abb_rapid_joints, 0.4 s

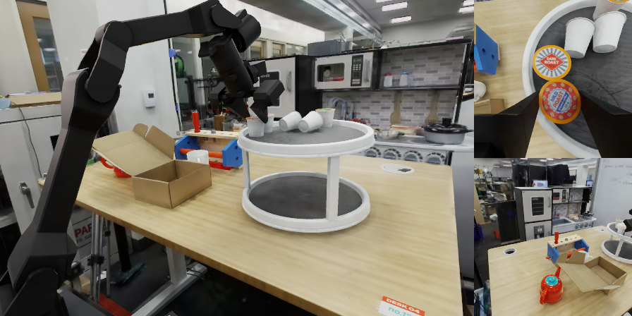R joints -13 117 129 -70 0 0, 480 -114 219, 51 -12 -85, -23 -97 0, 47. Camera -94 -424 318, 80 52 -29, 52 -85 -7
MoveAbsJ [-13.4,117.5,129.3,-70.3,-0.1,-0.4], vmax, fine, tool0;
g_MoveTo 46.7;

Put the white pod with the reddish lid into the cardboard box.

MoveAbsJ [-13.4,117.6,129.6,-70.4,-0.1,-0.4], vmax, fine, tool0;
g_MoveTo 38.0;
